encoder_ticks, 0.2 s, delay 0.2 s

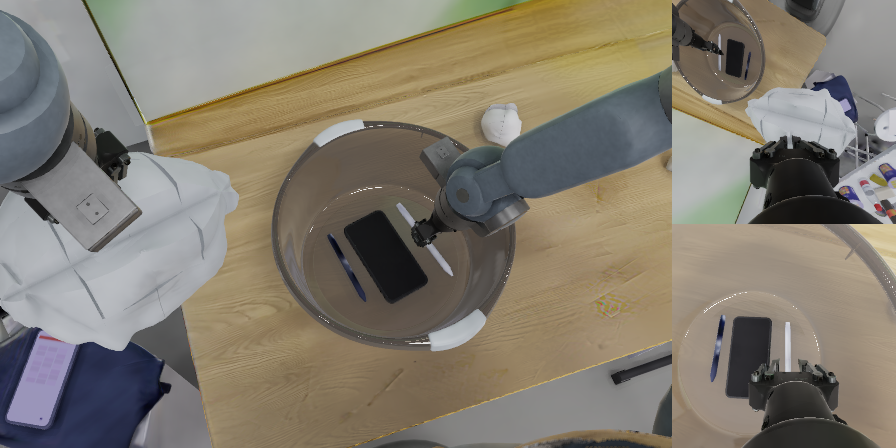R joints -125 -57 50 106 144 -11 23, 440 -236 17, 20 4 -98, 17 -99 0, 36. L joints 82 54 -71 -106 -25 -18 68, 469 182 410, 32 3 -95, -39 92 -10, 11. Camera 119 63 948, 39 -16 -91, -37 -93 0
626,1404,2621,3258,3692,1918,2306,36,2985,2666,1244,845,1760,1848,2819,11

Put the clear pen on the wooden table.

622,1403,2623,3256,3692,1920,2306,35,2985,2666,1244,845,1760,1847,2819,0
